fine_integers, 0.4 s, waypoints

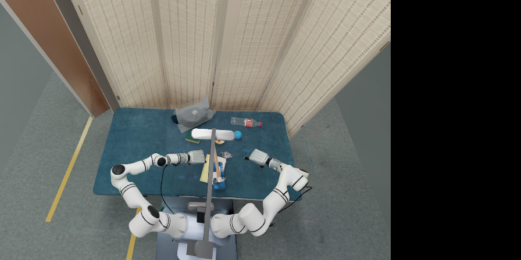R 377 -348 166, -27 15 -95, 49 87 0, 98, tips -42 68 138, -53 158 137, -39 80 76, -54 83 61, -64 75 55. L 367 16 174, -2 -1 -100, 19 -98 0, 60, tips -3 78 139, 13 132 150, 18 84 88, 28 75 77, 50 74 67. Camera -84 33 1412, 49 0 -87, 2 -100 1
37713,-34810,16571,-7130,-27484,-1186,9810,-4164,6825,13759,-5274,15751,13710,-3900,7956,7578,-5361,8263,6112,-6438,7481,5500,36724,1608,17372,31237,2943,-373,6028,-260,7839,13939,1275,13205,14968,1782,8409,8824,2839,7524,7745,5001,7404,6740

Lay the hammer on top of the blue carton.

37728,-34784,16547,-7114,-27489,-1184,10489,-4158,6881,13742,-5279,15701,13719,-3900,7956,7578,-5360,8265,6108,-6436,7482,5496,36967,2660,17601,31204,3229,-371,7008,-261,7853,13927,1276,13188,14966,1782,8409,8824,2839,7524,7745,5001,7404,6740
